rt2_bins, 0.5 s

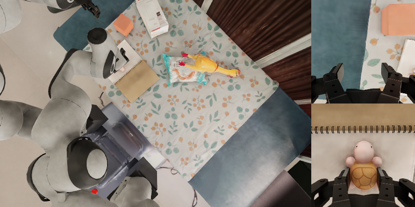R 372 313 31, -1 -1 -100, -100 2 1, 38. L 443 523 172, 0 0 -100, 14 -99 0, 60. Camera 332 -28 974, 4 5 -100, 73 -69 0

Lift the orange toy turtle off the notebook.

0 129 121 156 128 128 128 254 128 128 128 128 128 128 76
